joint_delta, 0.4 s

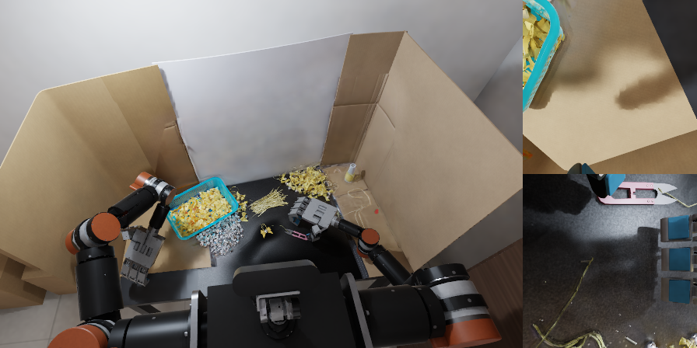R joints -93 89 -115 87 -93 26 -95, 436 -187 34, 0 -2 -100, -95 -32 0, 55, tips -100 -58 140, -109 -126 141, -84 -144 139, -57 -161 136. L joints -16 80 54 -57 56 -114 -7, 397 482 142, 59 0 -81, -81 1 -59, 145, tips -104 35 147, -157 205 127, -127 221 126, -94 234 127. Camera -110 30 1285, 57 -4 -82, -10 -99 -2

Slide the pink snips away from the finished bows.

R474539531550422556497502t500500500m500501500r500501500 Lt500500500
